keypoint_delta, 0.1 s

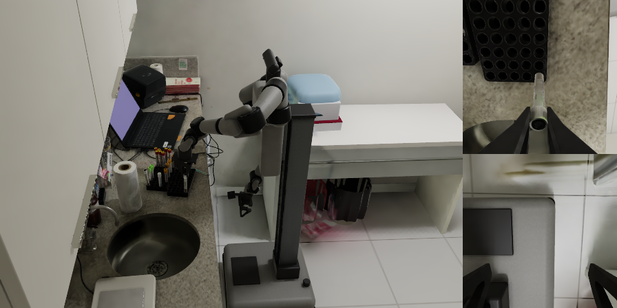R 56 1650 1852, -30 95 -2, -7 0 100, 89. L -194 1112 1471, -4 100 -4, 99 3 -13, 15. Base. Camera 1224, 0 56 83, 100 0 0

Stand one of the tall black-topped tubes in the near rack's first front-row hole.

R500500500 L500501500511501499488500502 B500500500
